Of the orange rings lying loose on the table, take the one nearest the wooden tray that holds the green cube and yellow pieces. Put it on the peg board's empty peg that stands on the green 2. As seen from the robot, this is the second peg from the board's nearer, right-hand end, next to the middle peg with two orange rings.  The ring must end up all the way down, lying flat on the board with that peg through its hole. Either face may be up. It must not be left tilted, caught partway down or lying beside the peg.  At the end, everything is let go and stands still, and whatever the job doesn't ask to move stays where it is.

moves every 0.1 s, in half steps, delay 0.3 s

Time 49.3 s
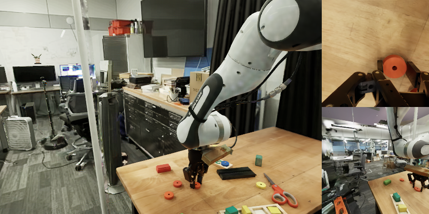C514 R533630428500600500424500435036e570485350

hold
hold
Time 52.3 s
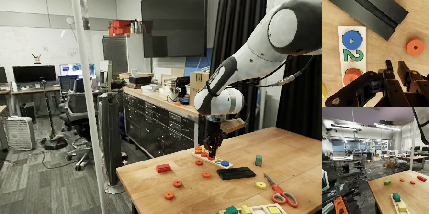C514 R555613458498600501424499435015e580487356

R478540450500506498523
R490546467500506498515
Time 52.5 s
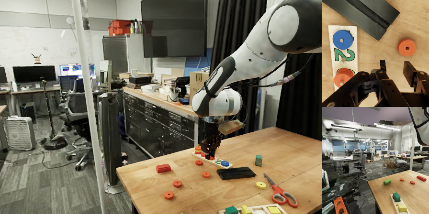C514 R552613454498600501425499434032e579486355

R499544482502506498506
R501532492502506498500
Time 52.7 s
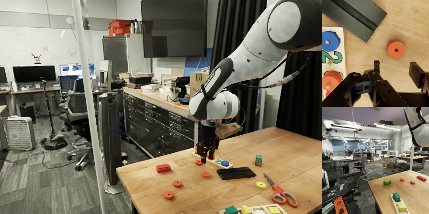C514 R548616450498600501425499434049e578485354

R498530496
R496526498
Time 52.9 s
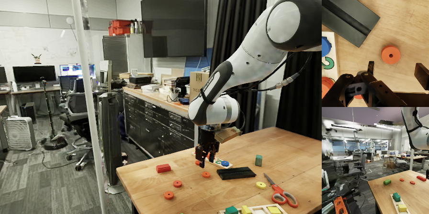C514 R547618448498600501425499434060e577486354

R494524498
R494524498
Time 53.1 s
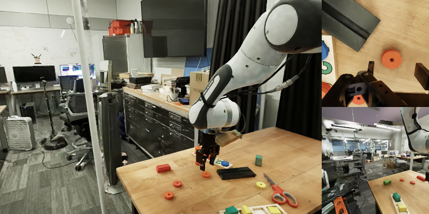C514 R548622447498600501425500434060e577487355

R494522498
R494522500
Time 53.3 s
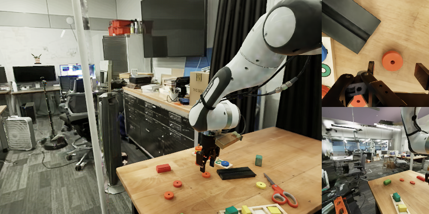C514 R548624447499600502425500434060e576487355

R496522500
R496518500
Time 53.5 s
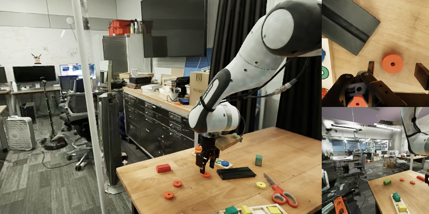C514 R548625447499600502425500434060e576488356

R496512502
R494506502
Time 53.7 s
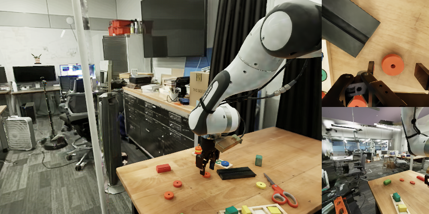C514 R548627447499600502425500434060e576489356

R494502502
R494500504
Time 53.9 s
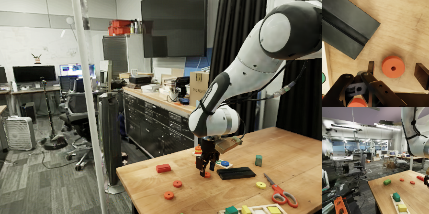C514 R548628446499600502425500434060e576490357

R494500504
R496500502
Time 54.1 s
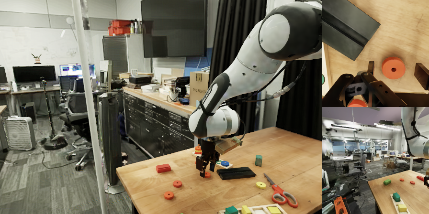C514 R548629446499600502425500434060e575490357

R496500502
hold
hold
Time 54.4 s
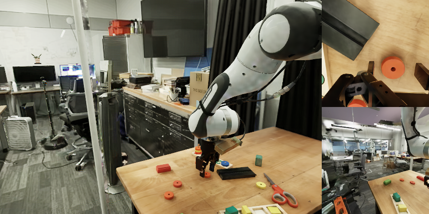C514 R548629446499600502424500435060e575490357

hold
hold
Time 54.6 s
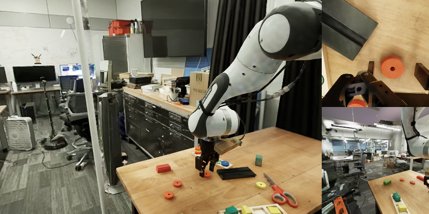C514 R547629446499600502424500436060e575490357

hold
hold
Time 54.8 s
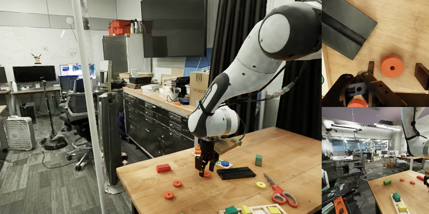C514 R547629446498600502423500436060e575490357

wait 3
R504504502
R504510502
R504508502500500500460
R504506502500500500460
R502504502500500500460
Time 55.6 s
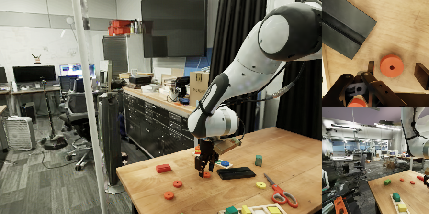C514 R547629446498600502423500436060e575490357

R502500502500500500460
R502500502500500500461
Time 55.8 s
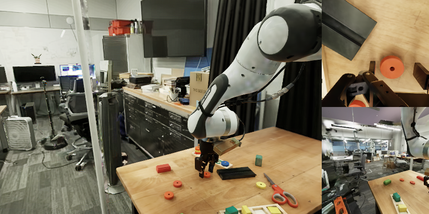C514 R547630446499600501423500436052e575491358

R504500502500500500464
R504500500500500500464
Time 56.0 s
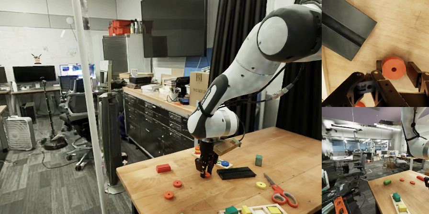C514 R547630446499600501423500436039e575491358

R504500500500500500464
hold
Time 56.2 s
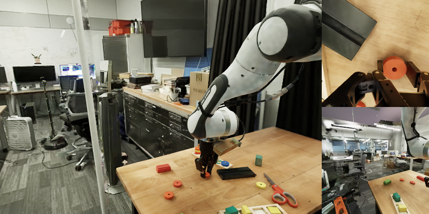C514 R547630447499600501423500436036e575491358

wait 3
R502474502
R504450506
R518416523
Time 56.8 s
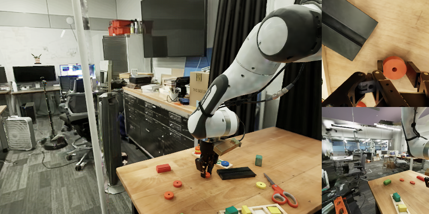C514 R547630447499600501423500436036e575491358

R533390537496498498490
R548396550496496498490
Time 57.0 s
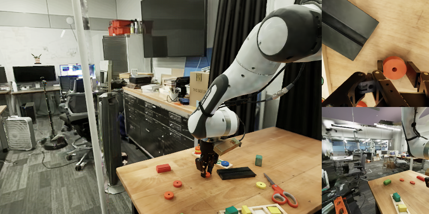C514 R547629447499600502423500436036e575491358

R556414556496496498490
R556442556494494498490
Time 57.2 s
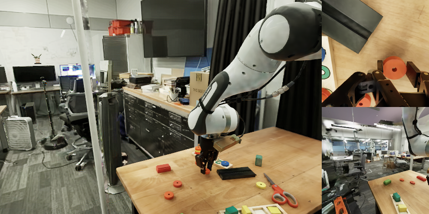C514 R548625450498600503423500436036e576489357

R556474558494494496490
R552496562494492496490
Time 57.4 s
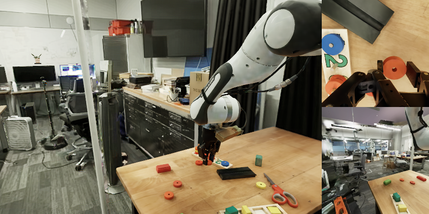C514 R552617455499600503422501437036e578488356

R545510564494492498490
R532516551494492498490
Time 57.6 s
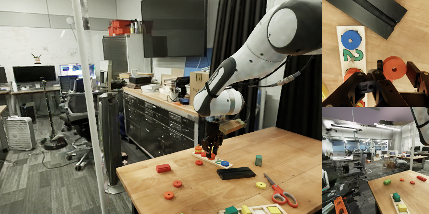C514 R556612459499600503422501437036e580487357

R523526540496494498490
R514530529496494498490
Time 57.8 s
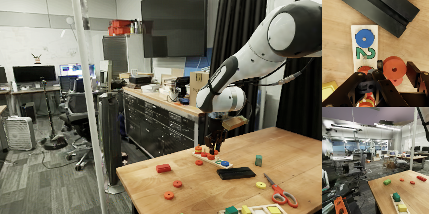C514 R561611464500600502422501437036e582489359

R509532521496494500490
R507528519496494500490
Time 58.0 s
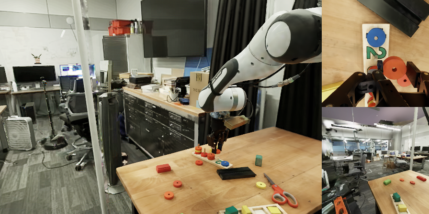C514 R564612468500600502422501437036e582492361

R507522517496494500490
R505516514496494500490
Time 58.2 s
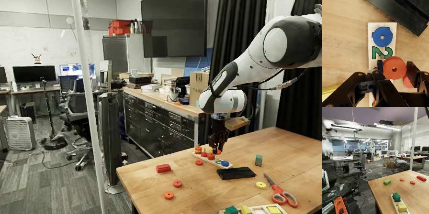C514 R565615470500600502422501437036e582494363

R503514512496494500490
R501512510496494500490
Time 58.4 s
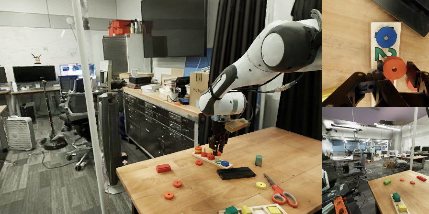C514 R566617471501600501422501437036e582497365

R503512508496494500490
R502510506496494500490
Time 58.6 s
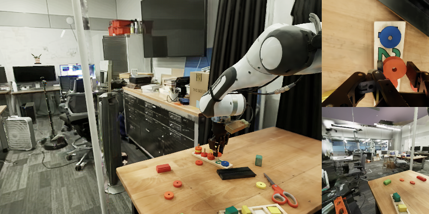C514 R567619472501600501422501437036e583498366

R502506502496494500490
R500502500496494502490
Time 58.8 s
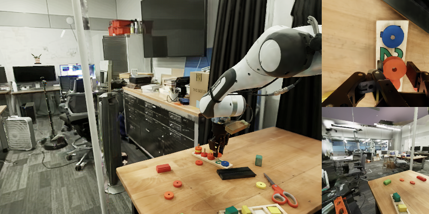C514 R567620473501600501422502437036e583499367

R498498500496494502490
R498496498496494502490
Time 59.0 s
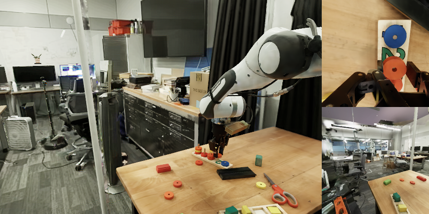C514 R567621474501600501422502437036e583500367

R496496498496494502490
R496498498
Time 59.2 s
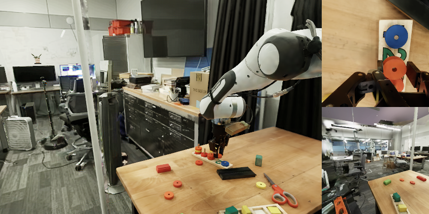C514 R568621474501600501422502437036e583501368

R494500498
R496502498
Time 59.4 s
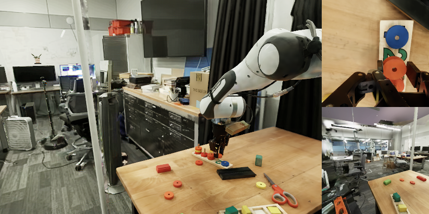C514 R568621474501600501423501436036e583501368

R496502500
R496500500
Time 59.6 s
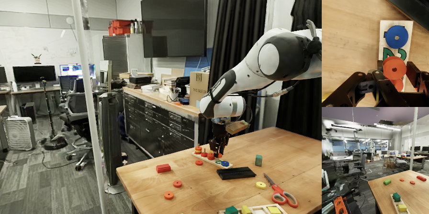C514 R568621474501600500424501435036e583501368

R496500500
hold
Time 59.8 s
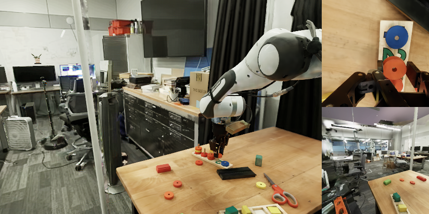C514 R568621474501600499424501435036e583501368

hold
hold
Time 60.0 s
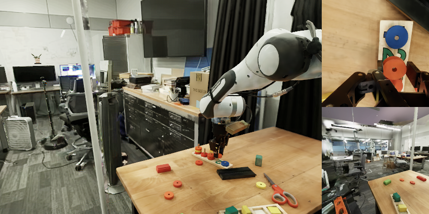C514 R568621474501600499424500435036e583501368

hold
R498498498
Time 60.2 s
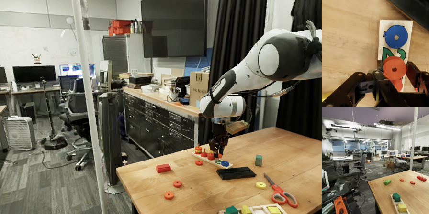C514 R568621474501600499424500435036e583501368

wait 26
R500504500
R500508498
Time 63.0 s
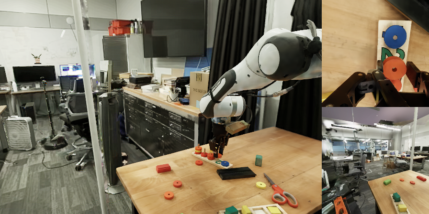C514 R567621473500600499424500435036e583501368

R500514498
R500516500
R500520504
R500524506
R500526506
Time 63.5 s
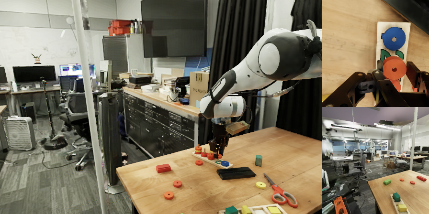C514 R568621473500600498424499435036e583501368

R500532506
R500538506
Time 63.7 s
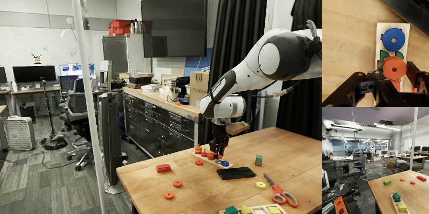C514 R568622472501600498424499435036e583501368

R499536508
R499530510
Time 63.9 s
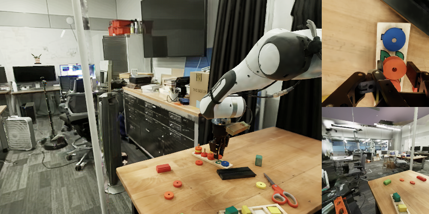C514 R568622472500600498424499435036e583501368

R499522512
R499516514
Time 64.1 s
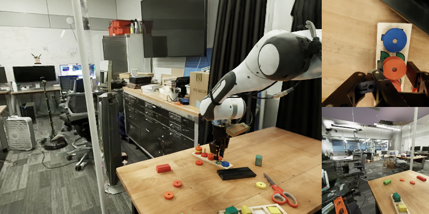C514 R568624472501600498424499435036e583501368

R499514514
R499512512
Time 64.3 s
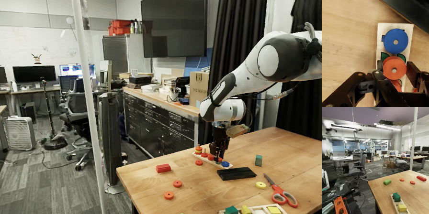C514 R568625471501600498424499435036e583502369

R499510512
R499506510
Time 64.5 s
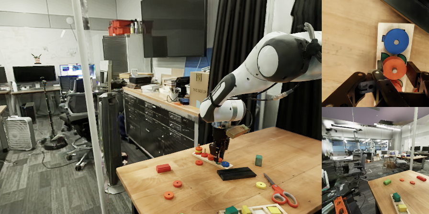C514 R568626471501600498424499435036e583502369

R497502510
R499502508
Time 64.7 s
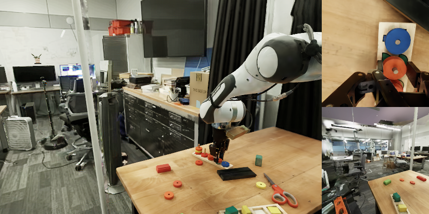C514 R568627472501600499424500435036e583503369

R500502506
hold
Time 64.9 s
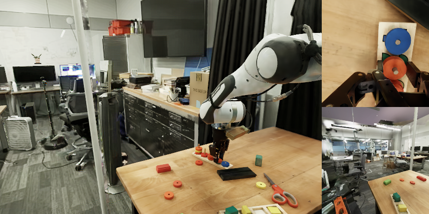C514 R568627472501600499424500435036e583503369

hold
hold
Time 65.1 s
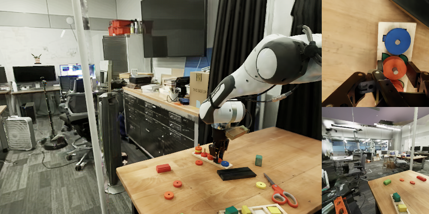C514 R567627473501600500424500435036e583503369

hold
R502502496
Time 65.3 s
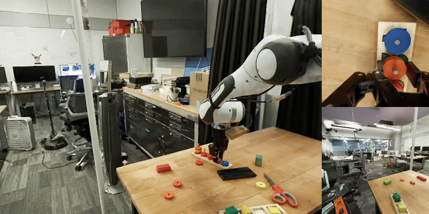C514 R567627473500600500424500435036e583504370

R502502496
R502502496
R502502496
R502502496
R502502496500500500522
R502502496500500498522
R502500496500500498522
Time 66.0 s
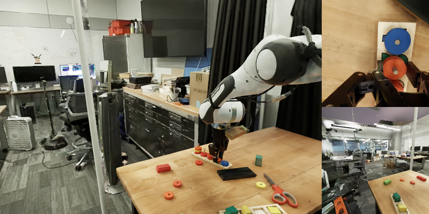C514 R567627473500600500424500435036e583504370

R500498498500500498516
R500492500502500500507
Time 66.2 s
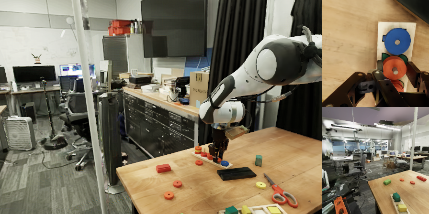C514 R567627473500600500424500435039e583504370

R498488502
R498488502
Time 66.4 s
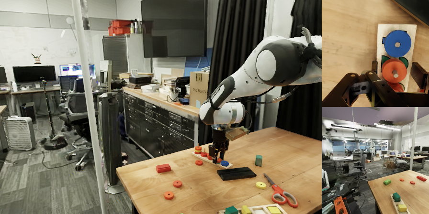C514 R568628473500600499424500435054e583504370

R498488502
R498490500
